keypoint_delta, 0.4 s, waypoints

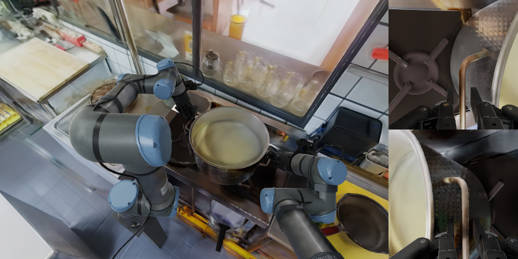R 321 801 434, -27 78 57, 69 57 -45, 24. L -12 825 663, 36 91 -22, 76 -42 -50, 22. Camera 1006, 0 81 59, 100 0 0

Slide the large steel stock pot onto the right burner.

R501487525497531460510523451 L500501500498501502504497498
